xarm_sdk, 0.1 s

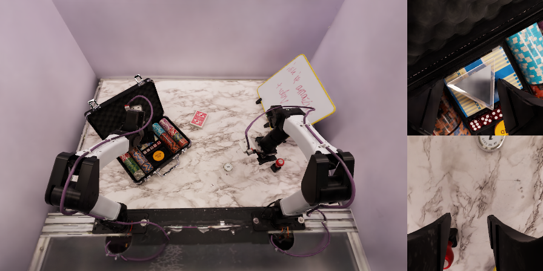R 230 -237 96, -18 45 -88, 93 37 0, 47. L 354 261 49, 65 12 -75, 18 -98 0, 70. Camera -135 12 889, 51 -3 -86, -2 -100 2
right.set_servo_cartesian([230.3, -236.8, 96.2, 179.8, -28.7, 112.0])
right.set_gripper_position(486)
left.set_servo_cartesian([354.4, 261.2, 49.1, 180.0, -41.3, 10.4])
left.set_gripper_position(714)

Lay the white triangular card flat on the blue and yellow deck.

right.set_servo_cartesian([230.4, -236.8, 96.3, 179.7, -28.7, 112.1])
right.set_gripper_position(482)
left.set_servo_cartesian([354.2, 261.1, 53.3, 180.0, -41.3, 10.4])
left.set_gripper_position(768)
